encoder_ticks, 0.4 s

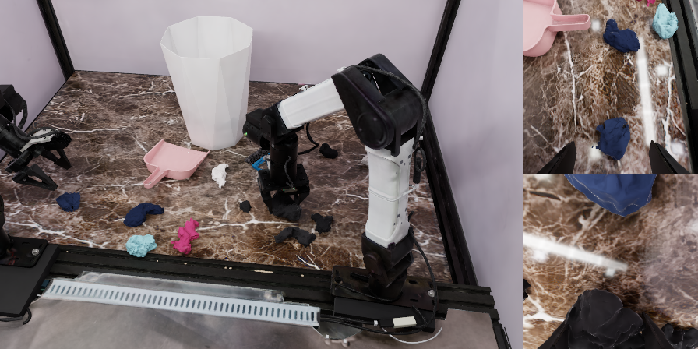R joints 51 102 60 -50 0 29, 193 -187 24, -3 -3 -100, 31 -95 2, 58. L joints 7 71 39 -64 37 99, 164 316 90, -1 -61 -79, -100 1 1, 64. Camera -486 -221 767, 72 9 -69, 12 -99 0
2627,3213,2731,1476,2053,2380,58,2132,2856,2490,1325,2465,3177,64

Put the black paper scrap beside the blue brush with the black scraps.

2625,3229,2739,1506,2055,2363,51,2132,2856,2490,1325,2465,3177,64
